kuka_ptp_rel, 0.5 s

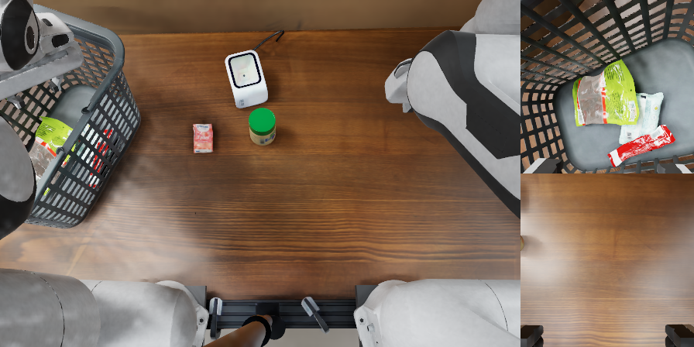R joints -1 -37 -1 -158 1 120 44, 335 -257 339, 0 2 -100, -2 -100 -2, 78. L joints -2 0 26 -135 22 125 9, 415 478 263, -23 23 -95, 67 -67 -33, 58. Camera 26 26 902, 32 2 -95, 0 -100 -2

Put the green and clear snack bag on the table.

L: PTP_REL {A1 1.16, A2 10.06, A3 0.93, A4 2.80, A5 -0.64, A6 5.19, A7 -2.99}
L: GRIP(60.3)
